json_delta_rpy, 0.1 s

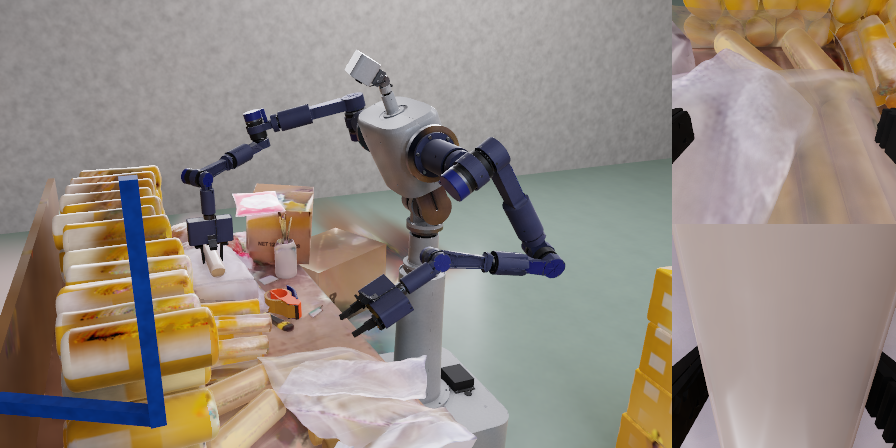R 648 -252 162, 0 0 -100, 100 2 0, 54. L 395 427 223, 88 0 -47, 1 -100 1, 82. Base. Head -11 60. Camera 871 1663 975, -31 -89 -34, -94 33 0

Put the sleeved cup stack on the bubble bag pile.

{"right": {"grip": 0.83}}
